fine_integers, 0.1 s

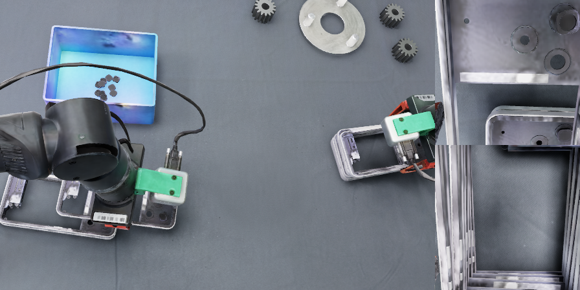R 368 -249 57, -2 19 -98, 99 10 0, 80. L 307 208 54, -3 -18 -98, -98 20 -1, 80. Camera 163 197 696, 31 -19 -93, -9 -98 17
36821,-24933,5657,-20088,-22221,-1895,8011,30746,20751,5380,19007,-23198,1807,8039

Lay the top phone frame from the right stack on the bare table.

36679,-24802,5471,-20079,-22208,-1888,6758,29490,23314,5451,18897,-23251,1742,6732
